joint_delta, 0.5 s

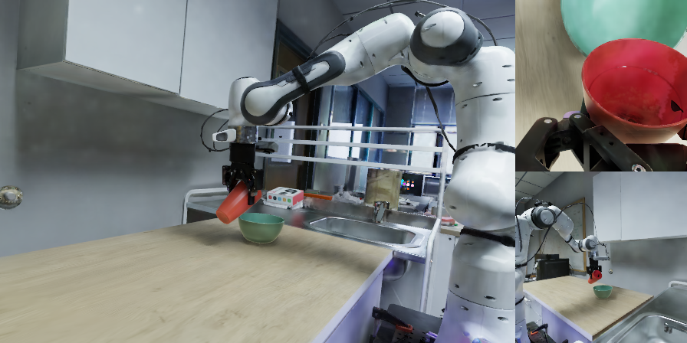R joints -21 9 27 -113 -11 119 -72, 580 26 133, -1 -9 -100, -99 12 0, 72. Camera 79 737 269, 54 -84 -5, -84 -54 9

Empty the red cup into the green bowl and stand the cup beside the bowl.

R501505500507500497500460
